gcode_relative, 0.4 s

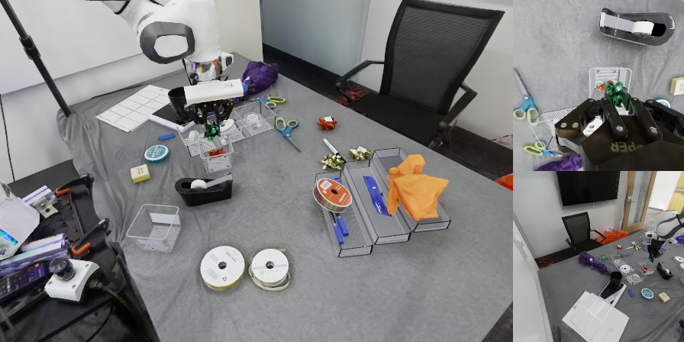R 558 -74 146, -4 5 -100, -93 37 6, 28. Camera 271 -752 633, 39 63 -67, 81 -58 -7

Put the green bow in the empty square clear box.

G91 G1 X0.2 Y-0.5 Z0.4 A0.0 B0.2 C0.1 S27.7
